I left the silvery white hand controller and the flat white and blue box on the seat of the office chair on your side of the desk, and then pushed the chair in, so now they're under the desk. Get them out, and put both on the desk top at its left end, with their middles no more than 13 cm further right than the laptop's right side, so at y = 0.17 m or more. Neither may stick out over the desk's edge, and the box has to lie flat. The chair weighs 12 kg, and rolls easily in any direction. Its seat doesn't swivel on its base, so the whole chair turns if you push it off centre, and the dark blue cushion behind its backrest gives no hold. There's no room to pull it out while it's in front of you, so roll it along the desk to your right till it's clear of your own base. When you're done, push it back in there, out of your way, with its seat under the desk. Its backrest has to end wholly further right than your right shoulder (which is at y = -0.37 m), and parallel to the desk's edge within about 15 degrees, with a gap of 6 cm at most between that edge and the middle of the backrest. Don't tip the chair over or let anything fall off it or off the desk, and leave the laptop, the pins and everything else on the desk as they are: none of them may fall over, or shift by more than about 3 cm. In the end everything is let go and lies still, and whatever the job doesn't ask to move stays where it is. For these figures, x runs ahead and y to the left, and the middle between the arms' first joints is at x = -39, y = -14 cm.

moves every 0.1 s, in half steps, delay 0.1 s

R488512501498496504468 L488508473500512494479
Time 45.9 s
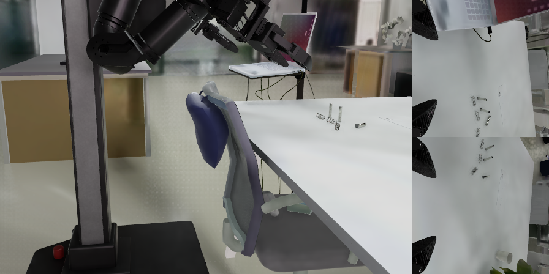C514 R563530531573559535543501410092e444519522 L538529696581558492489502401093e422519666

R476524500496492506468 L474516448499522488479
R466534501493490509472 L454536428497530486482
R460542499493490511487 L447540417499536484492e389442455
R454546500491488513500e461472461 L439546409497538484500e391430481
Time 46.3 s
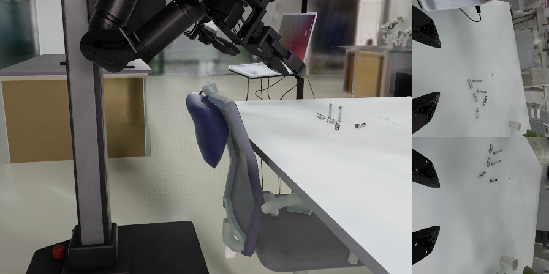C514 R558535531567564537548500413061e439517518 L534531681585546473467505406071e409514657

R450550500491486515500e458466454 L435550408499540484500
R450548498491486513500 L438550401499542484500
R450548498491488513500 L440548397497542482500e455456530
R452546500493488513500 L442544397497544482500e467464554
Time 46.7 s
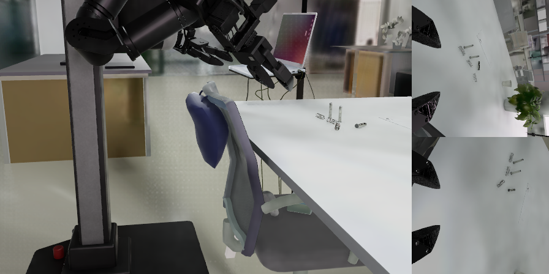C514 R548545531558572539556499417061e433511512 L523537661580533449443514419071e395505656

R458542503493488511500 L436550396499546484500
R464538501493490509500e481472468 L442544397497544482500
R468532499493492509500e485472467 L446542399498542480500e517504558
R472526498495492508500 L455542412499538482500e526510568
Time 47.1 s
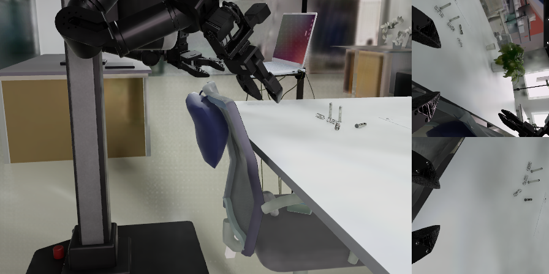C514 R542551532551577539562499421061e429507508 L512544643566524429425522438071e394502663

R478522500497494508500 L456548424499538486500
R486514501 L469542443499528488500
R494506502 L479538460499522490500
R496504500 L490522479500512494500e523512518
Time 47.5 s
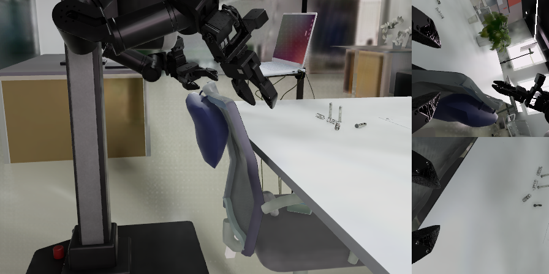C514 R539554532547579540564500423061e428505505 L505552629550517415416531457071e400506671

L498508494e509500515
hold
hold
hold
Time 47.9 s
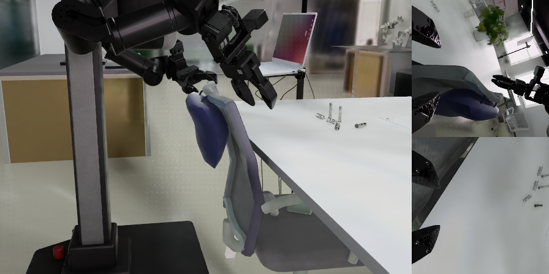C514 R538554532547579539564501423061e427504505 L504554627547516414415533459071e402507672

R486504501 L506504472
R474508504 L514506447
R468510503 L522504430498500500495
R468510503 L526502428498498500495e511512487
R472508502 L523502438498498500495e512508501
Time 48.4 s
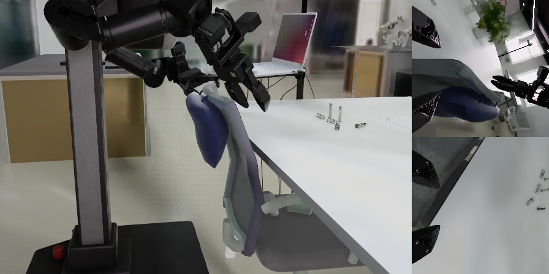C514 R534556533546579540564501424061e422502507 L507556617548517414415532459070e403509669

R476506500e470472498 L512504447498502500492
R488502499e483478491 L506502472498502498492
R494500500 L505498490498500500492
L502502500500500500492
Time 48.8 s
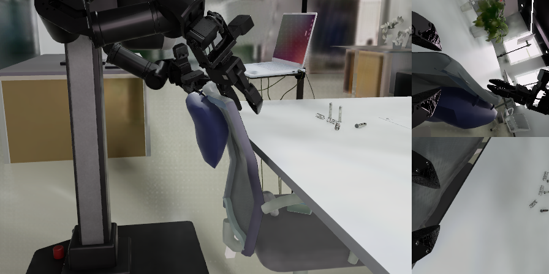C514 R530557533546579540564501423061e418499508 L509556609547516413415532459061e405510668

L502500500500500500492
L502500500500500500492
L502500500500500500492
L502500500500500500492
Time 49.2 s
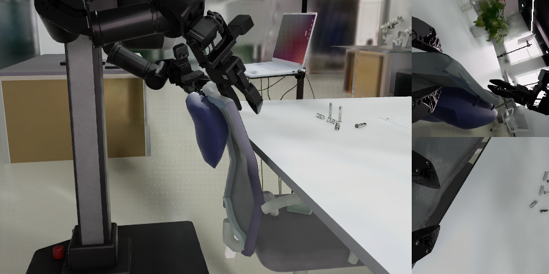C514 R530557533546579539564501423061e418498507 L509556609548516414415532459051e405510668

L500500500500500500492
L500500500500500500492
L500500500500500500492
L500500500500500500492
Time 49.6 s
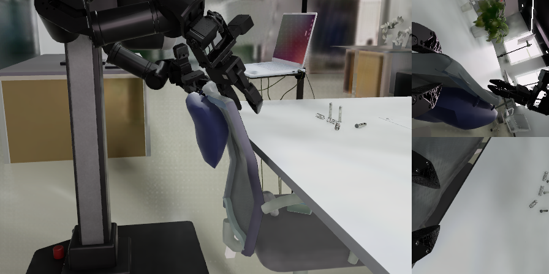C514 R530557533546579540564501423061e418498507 L509556609548516414415532459042e405510668

L500500500500500500492
L500500500500500500492
L500500500500500500492
L498500500500500500492
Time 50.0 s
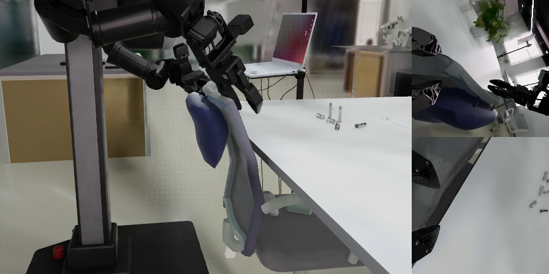C514 R530557533546579539564501423061e418498507 L509556609548516414415533459032e405510668

L498502498500500500492
L498502498500500500492
L498502500500500500495
L498502500500500500495
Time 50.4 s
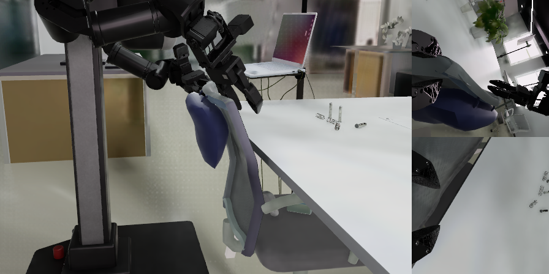C514 R530557533546579539564501423061e418498507 L509556609548516414415533459030e405510668

L498502500500500500506
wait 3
R502500496 L498502498
R502500494 L498502494
R505500486498504500500 L501500484
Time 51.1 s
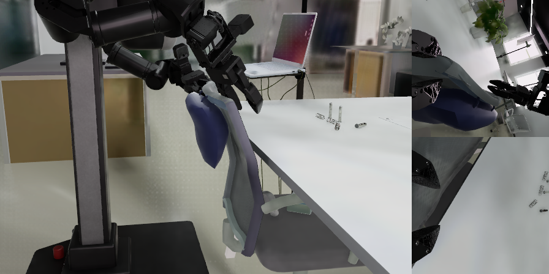C514 R530557532547579539564500423061e418498507 L509556609548516414415533459030e405510668

R508502481 L502500476e503498518
R509500469498508502500e507496485 L505500466e505498518
R507500462500510502500e507494483 L505500462
R508500450498510502500 L508500452498500500500
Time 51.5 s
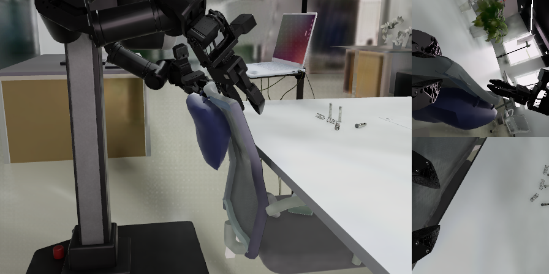C514 R532557528548580537560500420061e419498506 L509556603548516414415533459029e405510669

R505504444498510504500 L511498445
R505502434498514504500 L515496435496496498500e511510491
R502504428498516506500 L520494429496496498500e516512495
R501506418497518508500 L523490422
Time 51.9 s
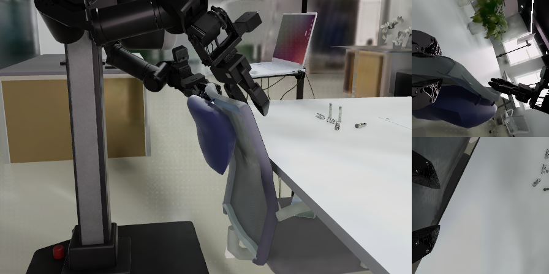C514 R533556517550581532555499416061e420499504 L510558593548516414415532458029e406512665

R499508412497520508500 L525488416496496498500
R501508412497520508500 L527484416494494496500
R499508416497520508500 L527482418492494495500e533520493
R498508430500516506500 L528482432492496495500e537520513
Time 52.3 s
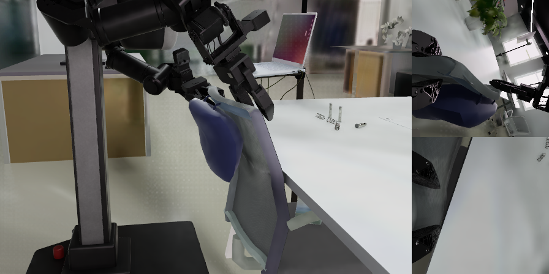C514 R535556501550583524544499410060e423500502 L512558576550515414416532457030e409514659

R497508440500514506500e511496483 L525482444496498496500
R496508452500512506500e509494483 L522482456
R496506455500510504500 L519482461496498498500e526512504
R497506462502510504500 L521482468496498496500e531514517
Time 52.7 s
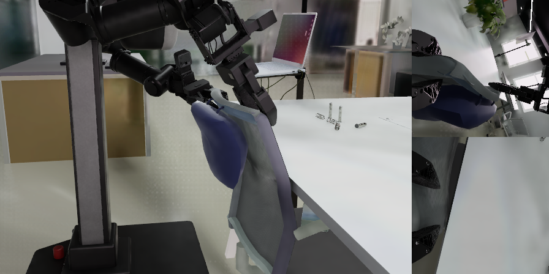C514 R535556490550585519537499407060e426499499 L514559565550514415416531456030e413517659

R497506462502510504500 L521482468496498496500
R497508460500510504500 L521482466496498496500
R495508459500510504500 L523480466496496496500e528512500
R495508459500510506500 L523480466496496496500e532512507
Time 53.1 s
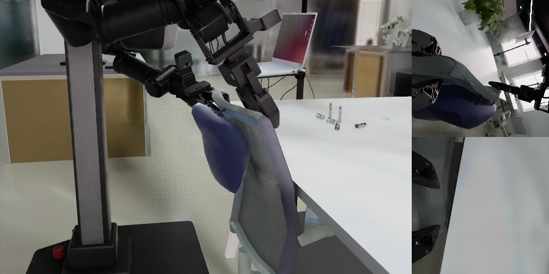C514 R536556484550585516532499405060e428499497 L514559558550514414416531456030e417519659

R493508459500510506500 L523478466
R493508459500510506500 L523480466
R493508459502510504500 L523480466
R493508459502510504500 L525480466e534512501
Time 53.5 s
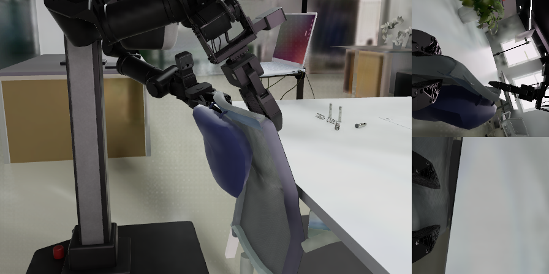C514 R537555476549586513527499404060e431499495 L515559551550514414416532456030e421521658

R493510461500510506500 L525480468e540512507
R493510461500510506500 L523478468
R493510461502512504500 L523480468
R493510459502512504500 L521480464
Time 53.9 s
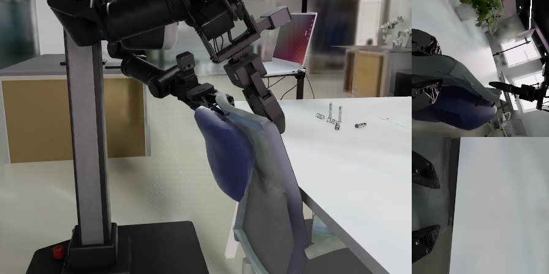C514 R537555469549587510522499402060e433499493 L516559544550513414416532456031e427522657

R491510459502512506500 L523480464e539510495
R491510467502510506500 L524480472496496498533e542510505
R490510475502508506500 L524480480498498496533
R491510487502504504500 L517482491498498496526
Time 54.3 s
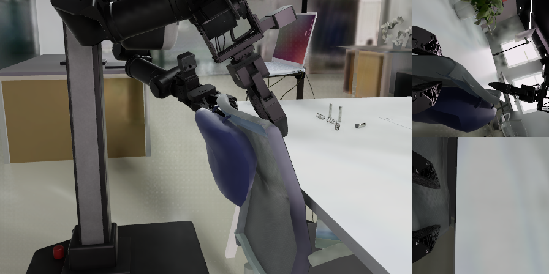C514 R537555463547588507516499401060e436499491 L519557538551512415417532455054e431524655

R493508493 L508490497498500498510
R492508495 L508494503
R492508497 L510494503
R492508497 L508494503
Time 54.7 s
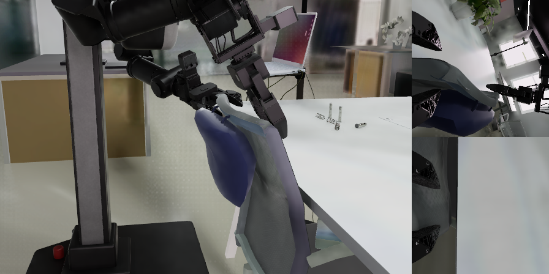C514 R537556462547588507516500401060e436499491 L519557537551512415417532455063e432524655

R492506497 L508494503
R492506497 L508494503
R494506498 L506496502
R494506498 L504496502
R494506498
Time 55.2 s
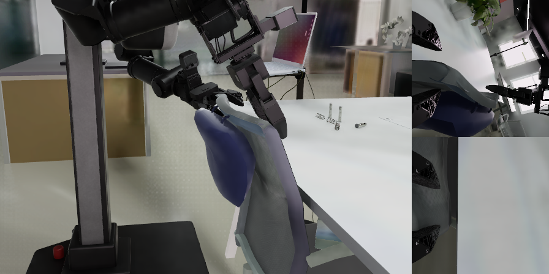C514 R537556462547588507516500401060e436499491 L520556537551511415417532455063e433524655

R496504500
R498502500
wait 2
R494502530 L493498536
R491502559 L488496571
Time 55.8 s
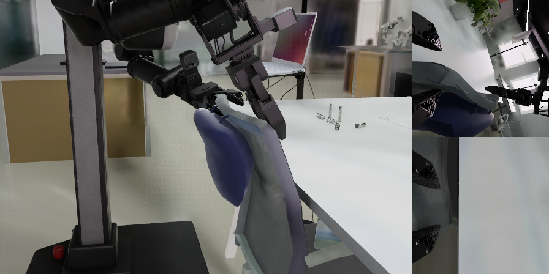C514 R536556462546588507515500401060e435499492 L520556538551511415417532455063e432524657

R491500590 L504502603
R494494598 L521506614
R489490587 L546510620502496500500e510486575
R478490572 L560510619504494502500
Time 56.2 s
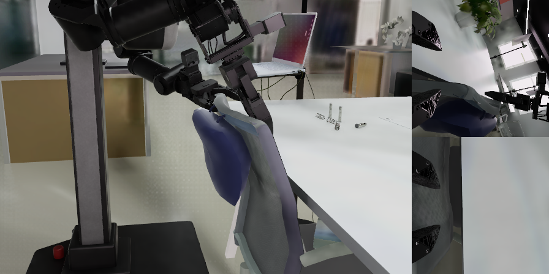C514 R532558480545589507514501401060e431502498 L523556561552511415417531454063e430521670

R470492550 L577502609505484512500
R469492536 L588494602504472520500
R473492514 L584486597504466524500
R470494496 L578490603506464527500
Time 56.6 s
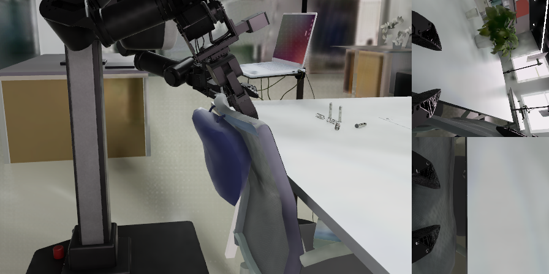C514 R526557487547588508516500401060e423501505 L540557582563522426422522441063e430519677

R459498485 L569488610506462529500
R450500478498502504500 L561488615504460528500e477500482
R436500473498504506500 L546488618504460526500e478502474
R430500470498504506500 L534490623504460528500
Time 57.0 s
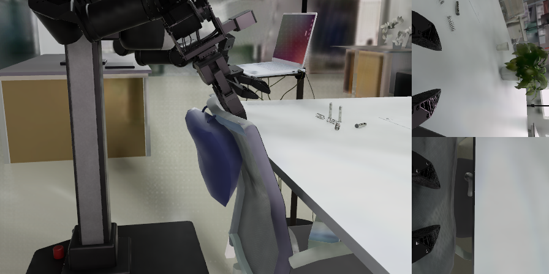C514 R519556485546588508517501401060e417498508 L551557602573538443436511424063e427519676

R420502469498502506500 L518492628504460528500
R414502467e437438529 L508488627504460528500
R407502464500502506500e439432529 L490490624506460529500
R401502462497504508500 L482484621506462527500
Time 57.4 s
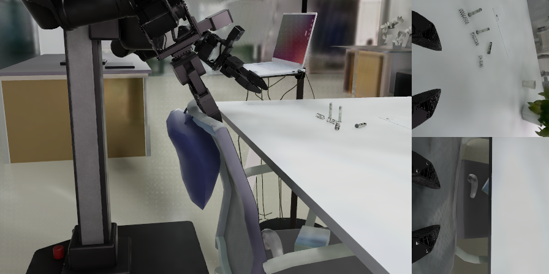C514 R505556481545589509518501402060e406489514 L553557628575557467458502409063e425520671

R399504458497506508500 L476484600502468522500
R401504460497506508500 L475484588503472516500
R405504462497504508500e459404507 L476488566503478514500
R407502464498502506500e464388493 L480490553501482510500
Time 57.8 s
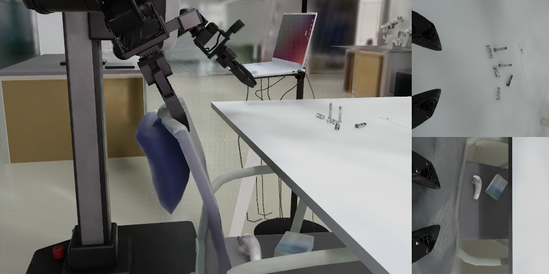C514 R486557474542591507516500401060e397474520 L546556649569571486480500402063e428522666

R414500469500500506500 L492490527500490504500
R420502473499502508500 L499496510e503500508
R432502476498502506500e490432495 Le503498512
R441502481e495440494 L502502506
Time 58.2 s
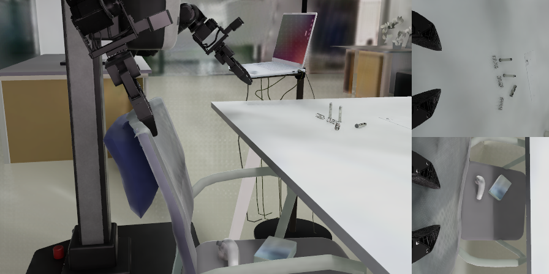C514 R471556469539592506515500401060e393459520 L545554652569572489484500401063e429522665

R455502488500500504500 L500504502
R465502491 L498504500
R476500494e503464484 L498502498
R484500495e506458478 L498502498
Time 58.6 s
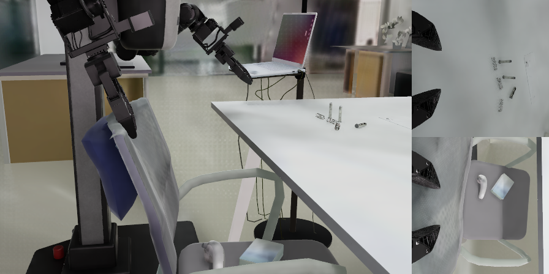C514 R464557467538592505514500401060e392452519 L545554653569572489484500401063e429522666

R506504500
R526508504 Le501498516
R526504506e510488471 Le501498516
R521500508e508486479 L501500510
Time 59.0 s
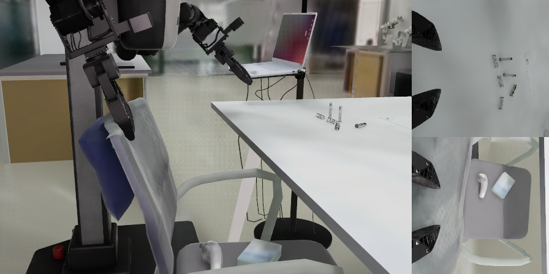C514 R464558466537593505513500401060e393447516 L545554653569572489484500401063e429522667

R511498507
R512498505 L500498494
R514496505 L500500494
R516496505
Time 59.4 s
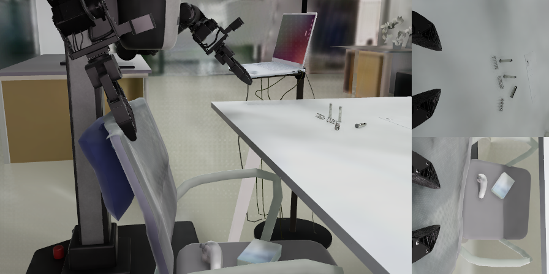C514 R464558466537593505514500401060e394445514 L545554653569572489484500401063e429522668

R512496505
R510498503
R506498500
R504498500
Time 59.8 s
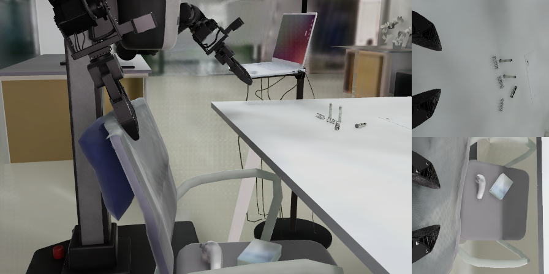C514 R465558467537593505515500401060e394446512 L545554652569572489484500401063e429522668

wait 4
R528514504498484502500
R555528509496470504500
R579540517494458503500e546512409
R583546517494452503500e556518404
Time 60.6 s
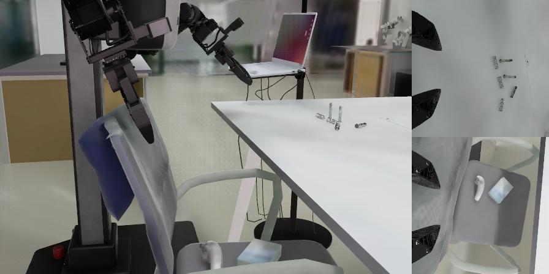C514 R476562468535593509532497405060e399448504 L545554652569572489484500401063e429522668

R574556524494450505500
R566564526494450503500
R555574535494450503500
R543582536492452505500
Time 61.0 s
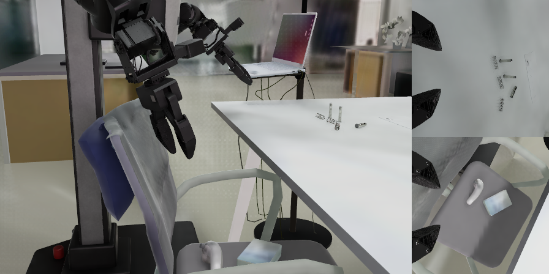C514 R490574473528595515564493424060e412454487 L545554652569572489484500401063e429522668

R533588543494452505500
R528592546494450505500
R524594546492450505500
R526594546492450505500e587556465
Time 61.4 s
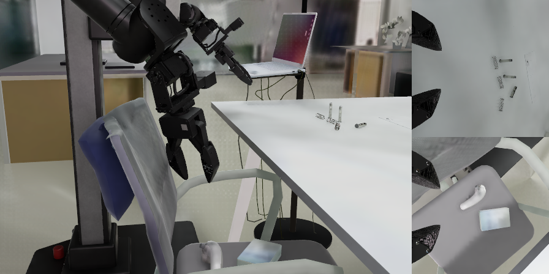C514 R498591482520596518587491451060e428463476 L545554652569572489484500401063e429522668

R524594544494450505500e592560474
R526594544494450505500
R527594540492450503500
R527594540492450503500
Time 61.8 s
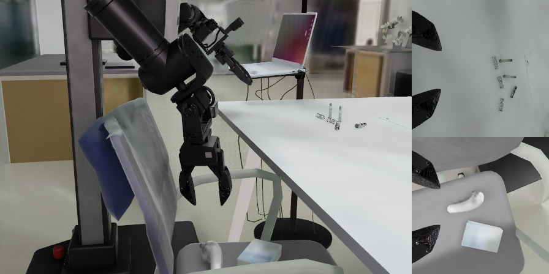C514 R503610491510598519599492486060e446475472 L545554652569572489484500401063e429522668

R520594530494470503500
R518590524498492502500
R508578519
R505564512
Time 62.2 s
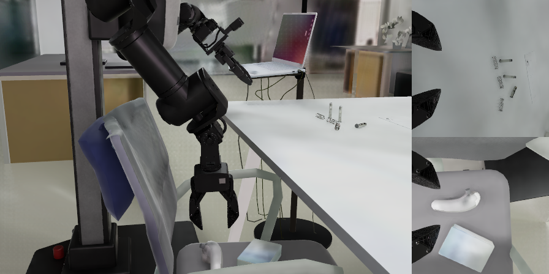C514 R506627497507598518600493499060e454489477 L545554652569572489484500401063e429522668

R504534502
R498512498
R498502496
R496502496
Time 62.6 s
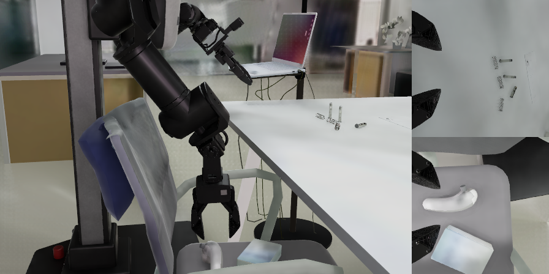C514 R507631498507598518600493498060e456494480 L545554652569572489484500401063e429522668

R496502496
R496502496
R498502498
hold
hold
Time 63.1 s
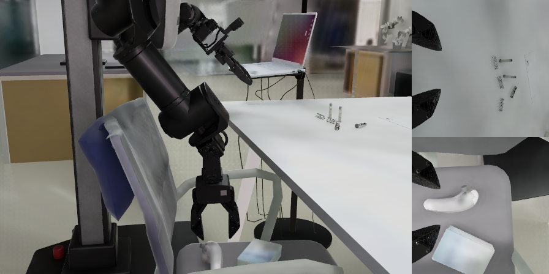C514 R507631497507598517600493498060e456495481 L545554652569572489484500401063e429522668

hold
R498528504
R497554508500498500500
R499562512
R507560509
R509550509
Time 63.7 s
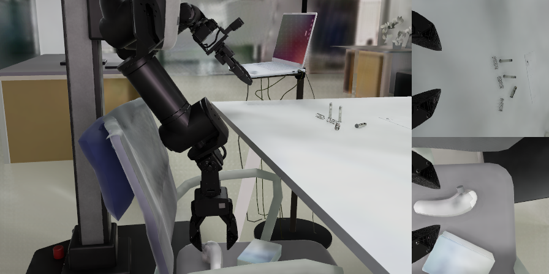C514 R506643499506598517600494500060e459503487 L545554652569572489484500401063e429522668

R507544509
R506524504500500498460
R504508500500500500460
R502500498500500500460
